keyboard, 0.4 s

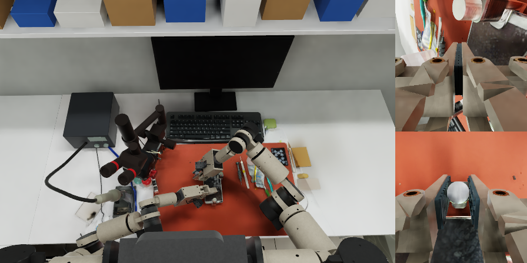R 7 1135 376, -43 90 -3, -6 0 100, 16. L 76 1129 307, 75 59 30, -54 81 -23, 0. Camera 1190, 1 89 46, 100 -1 0

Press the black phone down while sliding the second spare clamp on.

R> f3 x16 L> d2 f10 w1 q1 j2
